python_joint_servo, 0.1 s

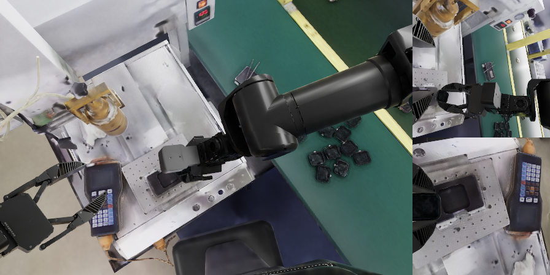R joints -103 -27 111 -121 -90 42 -4, 319 74 60, 4 49 -87, 100 -1 4, 37. L joints 37 51 65 -155 47 47 -59, 302 232 260, 45 -71 -54, -89 -39 -22, 59. Camera 208 38 754, 25 -6 -97, -23 -97 0
right.servo_j([-1.799, -0.468, 1.931, -2.109, -1.569, 0.741, -0.070])
right.gripper.move(0.037)
left.servo_j([0.643, 0.887, 1.138, -2.697, 0.817, 0.824, -1.037])
left.gripper.move(0.059)

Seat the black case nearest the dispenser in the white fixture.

right.servo_j([-1.779, -0.338, 1.875, -2.005, -1.439, 0.838, 0.117])
right.gripper.move(0.026)
left.gripper.move(0.060)
